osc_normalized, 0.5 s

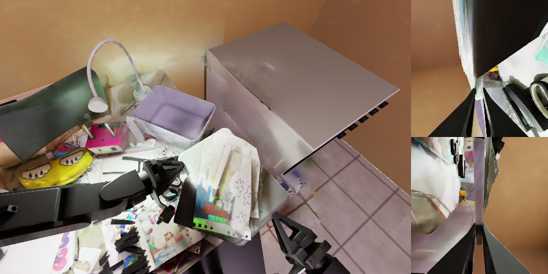R 249 -148 126, 82 57 -3, 2 2 100, 12. L 377 91 131, 54 -76 -35, -19 30 -94, 14. Base. Camera 218 24 564, 50 -1 -86, -1 -100 1

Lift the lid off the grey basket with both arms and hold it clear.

[-0.309, -0.122, -0.331, 0.004, 0.009, -0.133, 1.00, -0.185, -0.196, -0.328, 0.009, 0.013, -0.132, 1.00, 0.000, 0.000, 0.000]
